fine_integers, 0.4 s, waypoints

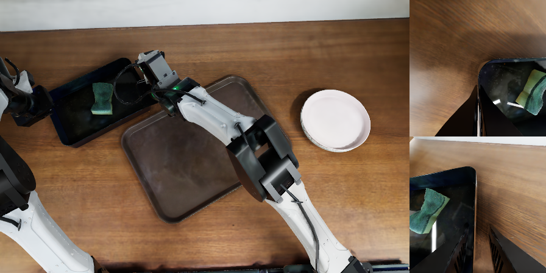R 519 177 34, 53 45 -72, 46 -86 -20, 32. L 456 446 35, 30 -5 -95, 46 -87 19, 4. Camera 69 26 789, 36 -1 -93, -4 -100 -1
51945,17670,3366,-25619,-5362,-9368,3244,45554,44621,3506,28877,7579,4225,362

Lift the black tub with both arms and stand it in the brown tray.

51968,18348,4010,-25426,-5451,-9691,3246,45483,44685,3502,28876,7587,4233,0
